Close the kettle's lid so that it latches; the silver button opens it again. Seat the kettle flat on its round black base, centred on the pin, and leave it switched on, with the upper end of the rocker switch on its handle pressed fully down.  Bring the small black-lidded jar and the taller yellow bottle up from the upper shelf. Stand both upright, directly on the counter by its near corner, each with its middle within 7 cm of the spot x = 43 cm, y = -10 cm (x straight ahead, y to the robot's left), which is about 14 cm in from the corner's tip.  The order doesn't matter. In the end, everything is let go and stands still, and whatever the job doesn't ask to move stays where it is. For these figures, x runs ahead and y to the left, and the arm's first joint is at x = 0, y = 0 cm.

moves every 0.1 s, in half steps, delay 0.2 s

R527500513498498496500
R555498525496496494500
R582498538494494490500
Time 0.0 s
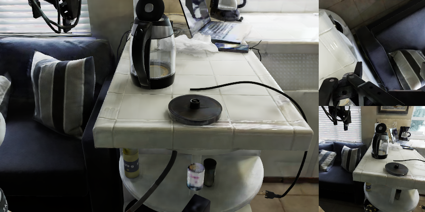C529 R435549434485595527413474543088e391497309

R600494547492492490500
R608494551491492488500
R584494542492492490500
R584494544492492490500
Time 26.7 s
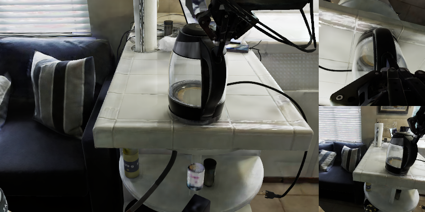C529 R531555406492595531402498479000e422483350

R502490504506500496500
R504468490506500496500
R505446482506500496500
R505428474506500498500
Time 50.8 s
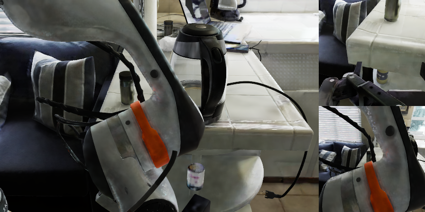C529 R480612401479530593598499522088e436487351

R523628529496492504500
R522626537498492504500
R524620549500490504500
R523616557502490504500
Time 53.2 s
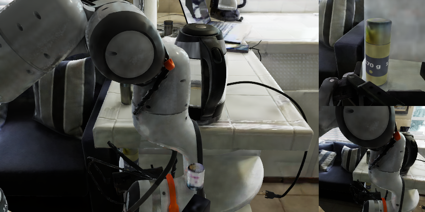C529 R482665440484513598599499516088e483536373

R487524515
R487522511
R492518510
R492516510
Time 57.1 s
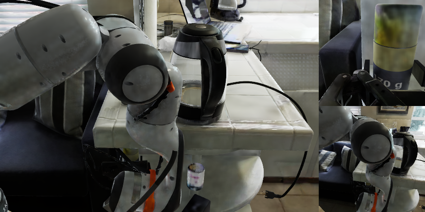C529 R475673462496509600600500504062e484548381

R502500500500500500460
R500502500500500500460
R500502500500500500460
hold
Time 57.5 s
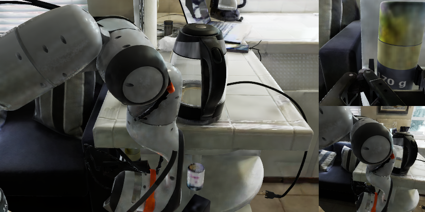C529 R476673462496509600600500504054e484548381

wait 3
R500480496
R500460494
R502450464500496500490
R503442436500492500490
R503440432500490500490
R506440416502484500490
R506440408504478500490
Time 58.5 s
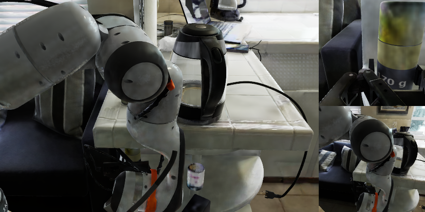C529 R476673459494510599600500506054e484546380

R505442398506472500490
R504444422508480500490
R505446424508480502490
R502446422510476502490
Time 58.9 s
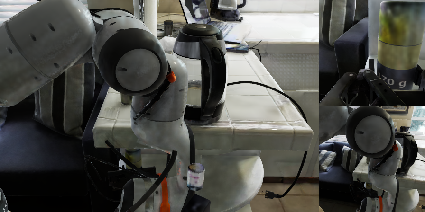C529 R477671446483513598598500517054e484542376

R502446416510470502490
R506442408510470502490
R508438404510470502490
R506436402510472504490
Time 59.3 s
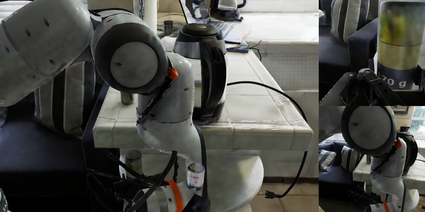C529 R478669434470513595595500530054e485541373

R503440430508480504490
R501436430508482504490
R497430426510480504490
R496422416510476504490
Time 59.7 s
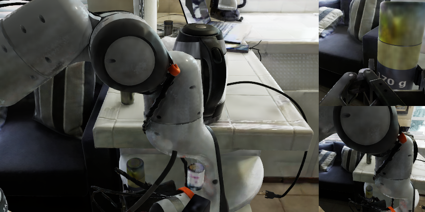C529 R480666422458513590591500542054e485540369

R497428432510482504490
R499412424508482504490
R496394414508480506490
R494366416508480506490
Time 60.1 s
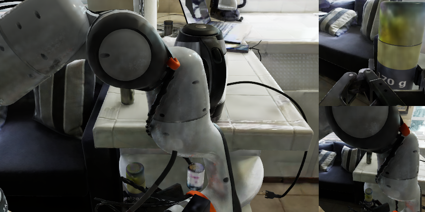C529 R481662411449513585586500552054e485537367

R496346422508482504490
R494370448508488504490
R486356461508490504490
R477340469508492504490
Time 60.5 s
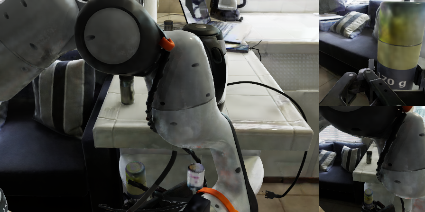C529 R482651400440513579580501560054e483531365

R469320475508492506490
R471350481508496504490
R471344487506496504490
R466336494506496504490
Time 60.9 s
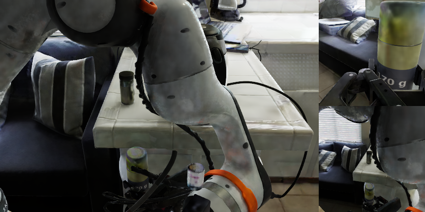C529 R483634396436512576577501564054e477520362

R462322500506496504490
R462356500506498504490
R461352512
R459346522
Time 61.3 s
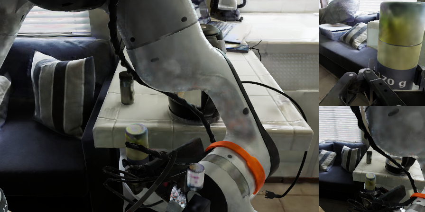C529 R483617396435511575576501565054e469508360

R458346544504502504490
R459346564504504502490
R460372580506508502490
R460400588506510502490
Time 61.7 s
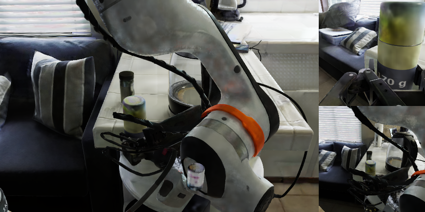C529 R483600401435511575576501566054e457498359

R460428590506510502490
R464454590504512502490
R468466593504512502490
R470472585504512502490
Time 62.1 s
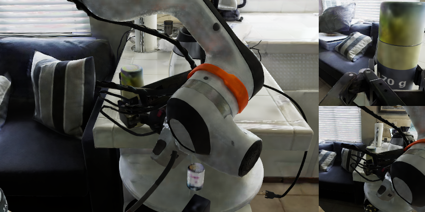C529 R481588415437510577578500563054e446491359

R473476559504510502490
R476488541502508502490
R481498529502508502490
R485504523504508500490
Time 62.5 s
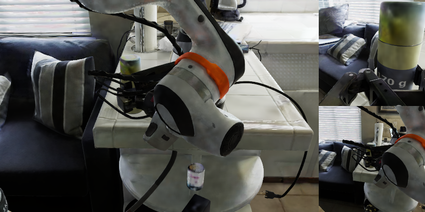C529 R479587428440510580580501560054e443490361

R483500515504506500490
R486504507
R486508501
R488510497506502500490
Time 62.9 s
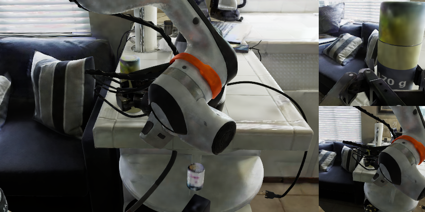C529 R478589432443511581582501558054e443490362

R488506497506502500490
R488506497508500500490
R488504497508500498490
R488506497508500498490
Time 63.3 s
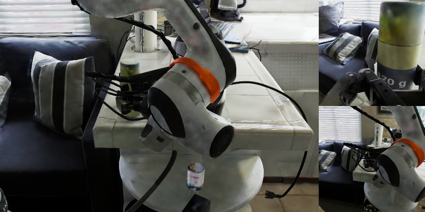C529 R478592432443511581582503557054e444491363

R490504498508500498490
R492498500508500496490
R492498498506500498490
R492498498506500498490
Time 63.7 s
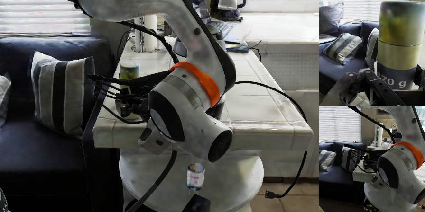C529 R478593432443510581582503557054e445491364

R492498498506500498490
R492498498506500498490
R492498498506500498490
R492498498
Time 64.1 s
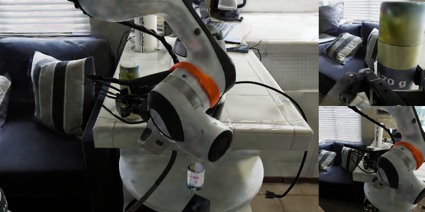C529 R478594432443510582582502557054e445491364

R492498496
R492498496
R494498496
R496498496
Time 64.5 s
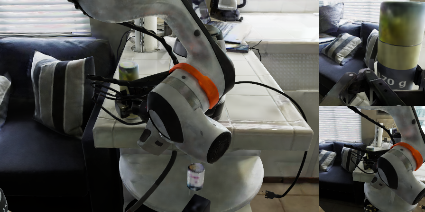C529 R477594433443509582582500557054e446491364

R498498496
R498498496
hold
hold
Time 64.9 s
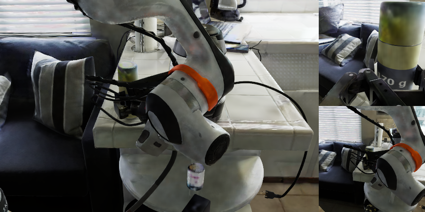C529 R477594432443509582582500557054e446492364

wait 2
R500498498500500500520
R500498498500500500520
R500498498500500500520
R500498500500500500513
R500498500500498500505
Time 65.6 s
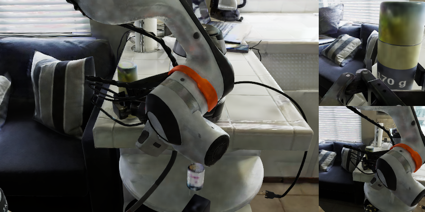C529 R476594432443508582582500557065e446492364

hold
hold
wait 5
R517496479
R532492455
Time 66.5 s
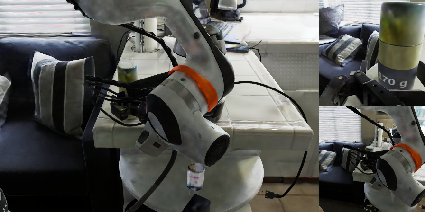C529 R476593432443508582582500557074e446492363

R545486440
R549482436
R544484446
R534490461
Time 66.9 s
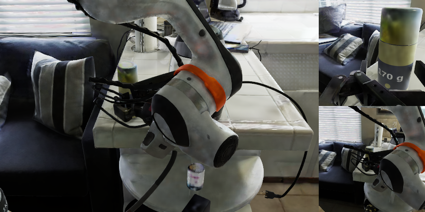C529 R480591427442509581581499558074e446492362

R525492471
R519494479
R517496481
R517496483
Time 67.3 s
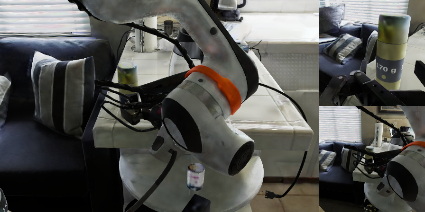C529 R484589420443509582582498557074e447492360

R517496483
R517496483
R517496483
R515496485
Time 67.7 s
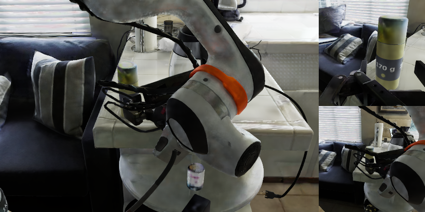C529 R486588418443509581582498558074e448492359

R513500489
R510502492
R508504496
R506504498
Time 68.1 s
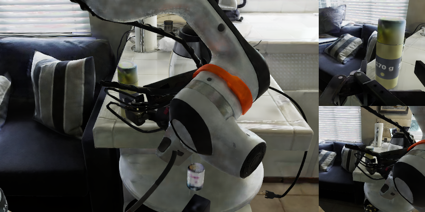C529 R487587416443509581582498558074e448492359

R506504498
R506502498
R506502498
R504502498
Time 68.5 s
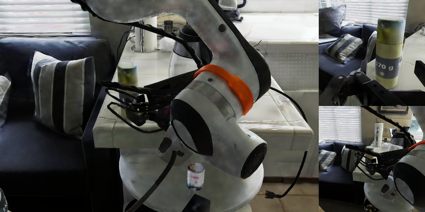C529 R487587416443509581582499558074e448492359

hold
hold
hold
hold
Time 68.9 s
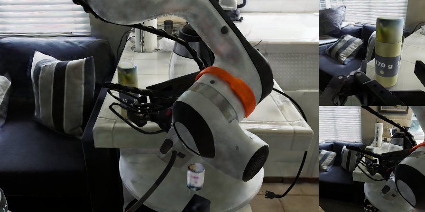C529 R488587415443508582582500557074e449493359

hold
hold
hold
hold
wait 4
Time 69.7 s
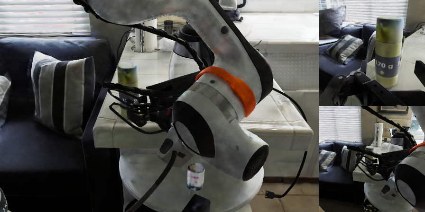C529 R488587415442508581582500558074e449493359

hold
hold
hold
hold
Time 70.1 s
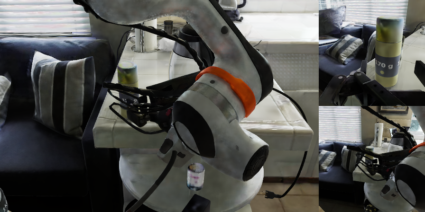C529 R488587415443508581582500558074e449493359

hold
hold
hold
hold
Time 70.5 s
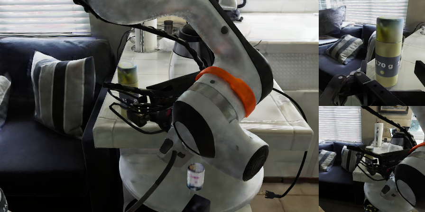C529 R488587415443508581582500558074e449493359

hold
hold
